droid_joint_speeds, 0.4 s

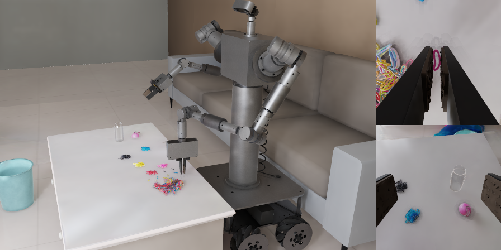R joints 61 -106 -68 -134 32 54 -9, 377 -437 292, 80 1 -60, -2 -100 -4, 78. L joints 54 110 -43 -75 -25 90 26, 340 82 38, -1 0 -100, -100 9 1, 6. Camera 895 1678 897, -32 -88 -34, -94 34 0

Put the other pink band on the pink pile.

[0.00, 0.00, 0.00, 0.00, 0.00, 0.00, 0.00, 0.00, -0.05, 0.03, 0.00, 0.07, -0.03, -0.04, 0.01, 0.98]
